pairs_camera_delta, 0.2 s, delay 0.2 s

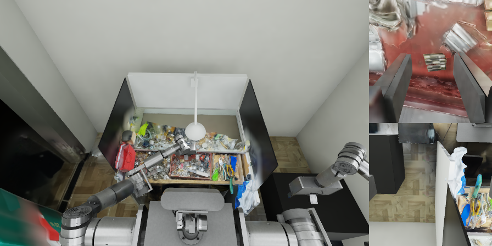R 515 322 810, 1 62 78, -100 -1 1, 80. L 28 238 1330, 21 47 86, -98 10 18, 29. Camera 1143, 0 -64 -77

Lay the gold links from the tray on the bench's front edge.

R: position x=+0 y=+2 z=+1 rotation rx=+0.0 ry=+0.0 rz=+0.0 grip=-1 | L: position x=-10 y=-13 z=-24 rotation rx=-3.6 ry=-16.6 rz=-22.8 grip=-5
